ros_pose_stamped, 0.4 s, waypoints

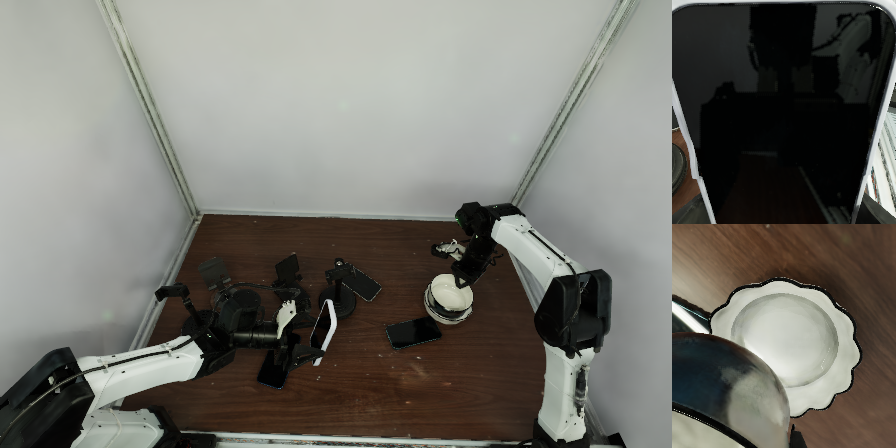R 386 -293 124, -7 6 -100, 71 -70 -9, 5. L 198 88 170, 13 -94 -33, -96 -20 19, 75. Camera -124 49 876, 69 0 -72, 3 -100 2
right_pose: {position: {x: 0.3859, y: -0.2933, z: 0.1238}, orientation: {x: -0.922, y: -0.384, z: 0.020, w: 0.042}}
right_gripper: {position: 0.0052}
left_pose: {position: {x: 0.1984, y: 0.0883, z: 0.1695}, orientation: {x: 0.665, y: -0.470, z: 0.398, w: 0.422}}
left_gripper: {position: 0.0752}

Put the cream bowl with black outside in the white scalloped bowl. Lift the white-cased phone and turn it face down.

right_pose: {position: {x: 0.4104, y: -0.3107, z: 0.1258}, orientation: {x: -0.921, y: -0.386, z: 0.031, w: 0.040}}
right_gripper: {position: 0.0000}
left_pose: {position: {x: 0.1931, y: 0.0642, z: 0.2115}, orientation: {x: 0.557, y: -0.490, z: 0.477, w: 0.471}}
left_gripper: {position: 0.0569}
